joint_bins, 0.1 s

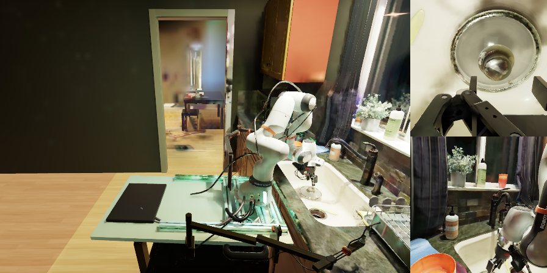R joints 44 33 -5 -142 13 189 17, 414 284 -114, 23 8 -97, -17 98 5, 68. Camera -285 -1168 781, -4 93 -36, 100 5 0

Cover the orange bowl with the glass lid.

128 128 128 128 128 128 128 195
